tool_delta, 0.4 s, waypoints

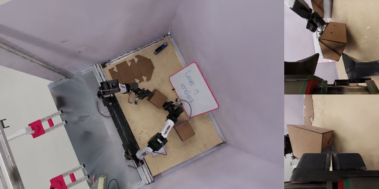R 196 1467 63, -30 52 80, 63 73 -24, 0. L 79 1396 126, 83 23 -51, -20 97 10, 88. Camera 1490, 0 100 9, 100 0 0

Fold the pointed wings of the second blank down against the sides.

R500500500499500500500 L499496502501499501501
